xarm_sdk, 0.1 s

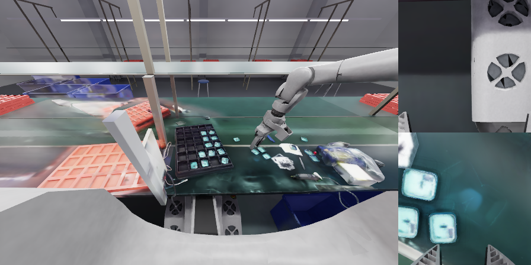R 249 -313 74, 11 8 -99, -53 85 1, 45. L -176 288 -242, 37 0 -93, 0 -100 0, 118. Base. Camera -229 24 564, 78 0 -63, 0 -100 0
right.set_servo_cartesian([249.5, -312.9, 73.6, 179.5, 7.8, -147.9])
right.set_gripper_position(321)
left.set_servo_cartesian([-176.1, 288.2, -241.8, -179.9, -21.6, -0.1])
left.set_gripper_position(839)
base.move(0.0, 0.0, 0.0)

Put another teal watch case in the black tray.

right.set_servo_cartesian([255.0, -321.3, 69.6, 179.8, 8.3, -146.9])
right.set_gripper_position(328)
left.set_servo_cartesian([-176.2, 288.1, -241.8, -180.0, -21.5, -0.1])
base.move(-0.1, -0.1, 0.0)
